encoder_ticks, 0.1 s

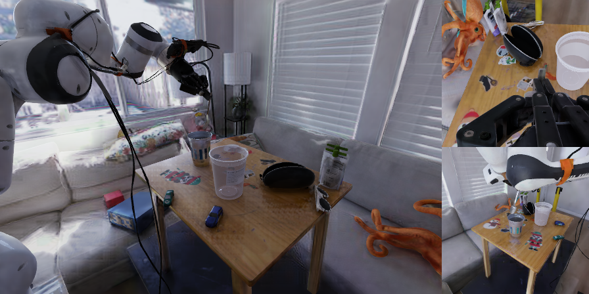R joints 25 22 8 -70 -55 76 -66, 632 116 275, 19 -78 -60, -98 -14 -14, 5. Camera 126 -458 399, 65 66 -39, 71 -71 -2
2329,2296,2142,1249,1426,2917,1299,5

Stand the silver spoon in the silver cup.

2343,2302,2146,1261,1406,2892,1236,0
